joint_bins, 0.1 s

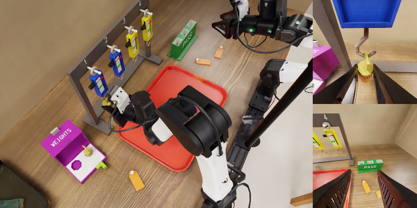R joints -6 30 28 -19 1 0, 263 -278 245, 93 -11 -35, -12 -99 1, 57. L joints -19 115 39 60 -20 -7, 468 148 101, 97 2 -26, 3 -100 3, 32. Camera 110 415 794, 26 -44 -86, -86 -51 0

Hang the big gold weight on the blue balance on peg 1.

128 128 128 128 128 128 157 128 130 128 129 128 128 79
